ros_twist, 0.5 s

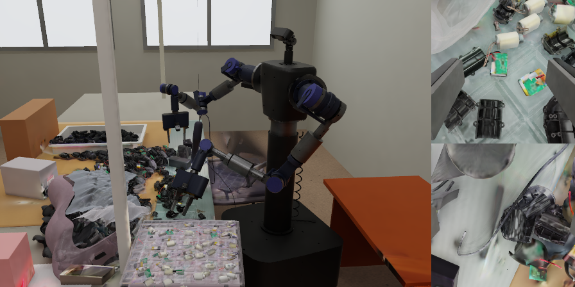R 412 -466 117, -1 2 -100, 100 1 -1, 90. L 602 286 71, 53 36 -77, 58 -82 1, 58. Camera 940 1675 892, -32 -88 -34, -94 34 0

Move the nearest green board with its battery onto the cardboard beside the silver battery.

right_twist: {linear: {x: 0.000, y: 0.000, z: 0.000}, angular: {x: 0.00, y: 0.00, z: 0.00}}
right_gripper: {position: 0.090}
left_twist: {linear: {x: -0.001, y: 0.005, z: -0.003}, angular: {x: 0.00, y: 0.00, z: 0.00}}
left_gripper: {position: 0.053}
